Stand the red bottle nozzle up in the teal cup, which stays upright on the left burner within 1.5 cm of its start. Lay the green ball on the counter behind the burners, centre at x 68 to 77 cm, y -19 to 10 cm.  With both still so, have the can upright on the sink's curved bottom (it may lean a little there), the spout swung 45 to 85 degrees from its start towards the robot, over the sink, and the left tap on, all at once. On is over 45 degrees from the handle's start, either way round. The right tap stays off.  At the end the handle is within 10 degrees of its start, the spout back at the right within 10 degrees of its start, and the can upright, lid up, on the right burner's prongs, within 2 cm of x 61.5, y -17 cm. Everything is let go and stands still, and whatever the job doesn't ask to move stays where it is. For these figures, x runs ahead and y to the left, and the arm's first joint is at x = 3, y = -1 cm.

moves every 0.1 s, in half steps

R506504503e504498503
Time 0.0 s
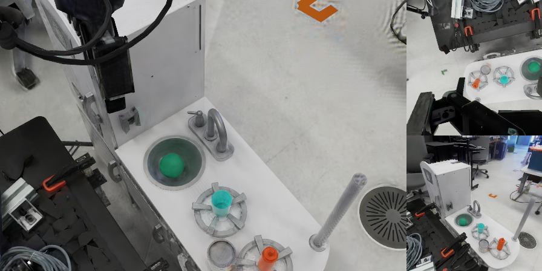C559 R469613331497598480460517590088e376539274

R523516509502498502500e520496512
R549534520504494501500e542494527
R583560532506490503500e572492543
R614586540509488505500e602492560
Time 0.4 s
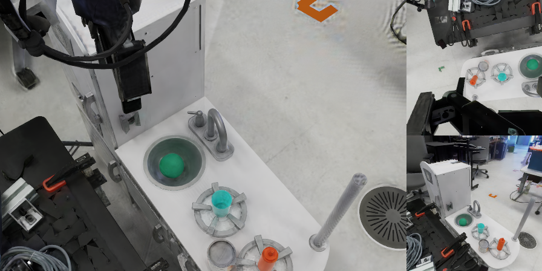C559 R474618334498598481457516589088e381538276

R643614545509486507500e632498574
R663640546511484507500e660508583
R677666542513482506500e680524586
R684692533513482506500e694544587
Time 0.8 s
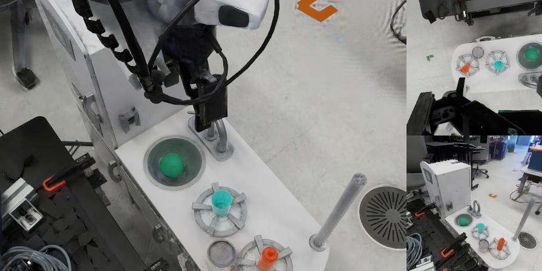C559 R496639340497599487450510586088e400539286

R680716524513482504500e702566582
R631658518509486505500e651556560
R624670509510486503500e649574550
R621686503512484500500e648590542
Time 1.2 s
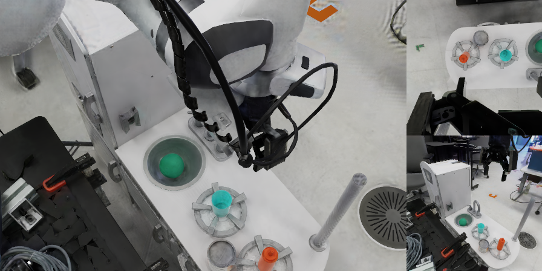C559 R513665340496599490445506583088e422546295

R622718491514484498500e656612537
R612750474512484499500e663634532
R582688478510488499500e622608521
R571686471508490499500e611616514
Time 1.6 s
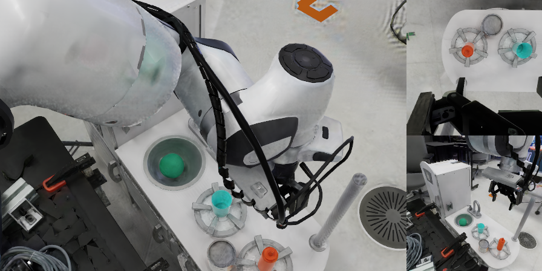C559 R526698336497600495439502579088e443562300

R562680466508488497500e596618508
R553686459507488495500e589626505
R540688453507488493500e583628500
R531670456507490493500e570620495
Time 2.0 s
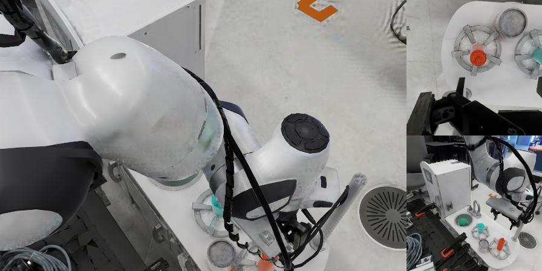C559 R531729329498600498435500576088e457579301

R524634465505492495500e552600496
R524586479503494496500e534570496
R525540491503496496500e518540498
R526510501503496496500
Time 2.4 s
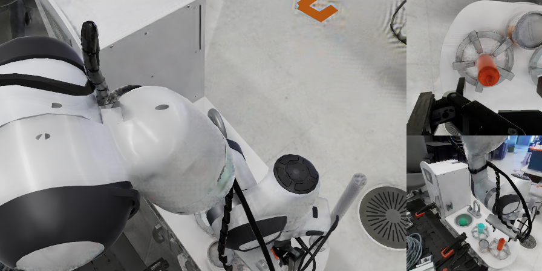C559 R531744325498600499433500574088e462591300

R522494501
R520492501
R514494500
R512496499
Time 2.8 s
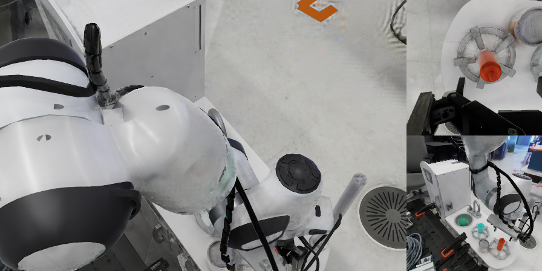C559 R533744325499600500432500574088e463591300

R510496499
R508498497
R504500498
hold
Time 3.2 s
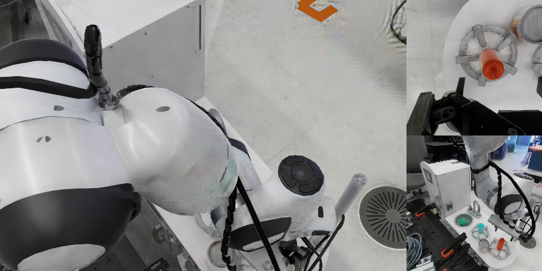C559 R534743325500600500432500573088e463591300

hold
hold
hold
R500524502500500500470
R500544500500500500470
